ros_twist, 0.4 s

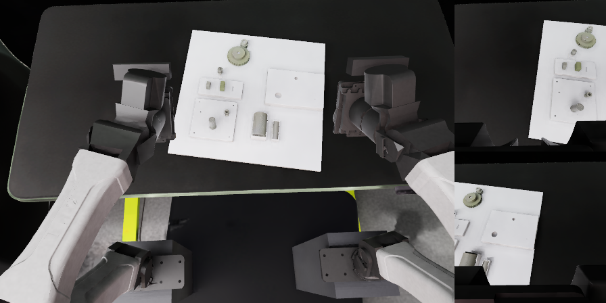R 287 -202 157, 71 0 -71, 0 -100 0, 34. L 290 188 149, 66 2 -75, -1 -100 -3, 30. Camera -8 54 786, 35 -1 -94, -4 -100 0

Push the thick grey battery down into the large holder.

right_twist: {linear: {x: 0.000, y: 0.000, z: 0.000}, angular: {x: 0.00, y: 0.00, z: 0.00}}
right_gripper: {position: 0.034}
left_twist: {linear: {x: -0.001, y: 0.001, z: -0.001}, angular: {x: -0.01, y: 0.02, z: 0.01}}
left_gripper: {position: 0.030}
